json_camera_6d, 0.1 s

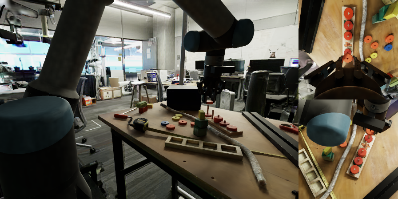R 278 -2 708, -1 95 31, -98 6 -19, 33. Camera 250, -2 -98 -21
{"arm": {"position": [0.278, -0.002, 0.708], "rotation": [0.201, 0.307, -0.930, -0.980, 0.058, -0.193], "gripper": 0.033}}

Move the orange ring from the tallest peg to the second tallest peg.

{"arm": {"position": [0.284, 0.010, 0.676], "rotation": [0.201, 0.307, -0.930, -0.980, 0.056, -0.193], "gripper": 0.000}}
